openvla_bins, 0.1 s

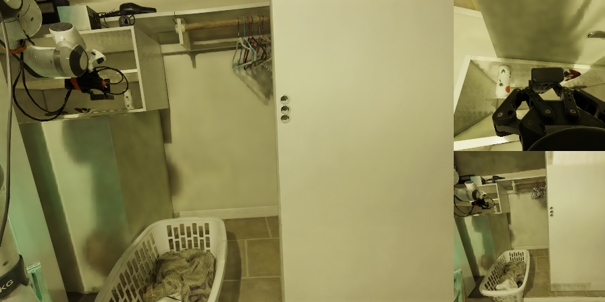R -588 -256 1064, -11 47 88, -98 8 -17, 53. Camera 833, -9 -97 -22

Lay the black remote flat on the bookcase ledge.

130 132 116 127 124 127 39
